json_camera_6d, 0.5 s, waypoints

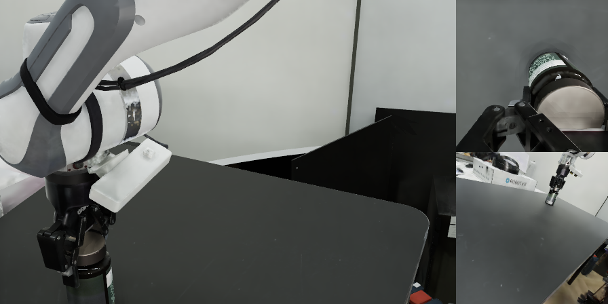R -193 156 860, 0 89 45, -37 42 -83, 63. Camera 610, 0 -89 -46
{"arm": {"position": [-0.193, 0.156, 0.860], "rotation": [0.928, 0.170, -0.332, -0.373, 0.421, -0.827], "gripper": 0.063}}

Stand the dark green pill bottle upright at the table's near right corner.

{"arm": {"position": [-0.188, 0.132, 0.853], "rotation": [0.928, 0.179, -0.327, -0.373, 0.412, -0.831], "gripper": 0.024}}
